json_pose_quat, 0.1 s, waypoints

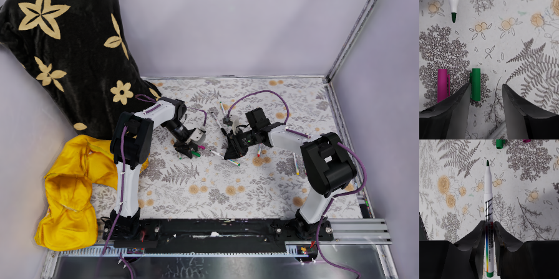R 274 -41 79, 2 80 -60, 77 -40 -50, 9. L 308 94 38, -40 -60 -69, -87 48 9, 35. Camera -170 11 972, 50 2 -87, 0 -100 -2
{"right": {"position": [0.274, -0.041, 0.079], "rotation": [0.399, -0.812, -0.378, -0.197], "gripper": 0.009}, "left": {"position": [0.308, 0.094, 0.038], "rotation": [0.358, 0.483, -0.782, 0.164], "gripper": 0.035}}

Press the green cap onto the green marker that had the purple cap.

{"right": {"position": [0.275, -0.041, 0.080], "rotation": [0.396, -0.812, -0.379, -0.199], "gripper": 0.000}, "left": {"position": [0.320, 0.093, 0.021], "rotation": [0.330, 0.466, -0.797, 0.194], "gripper": 0.036}}
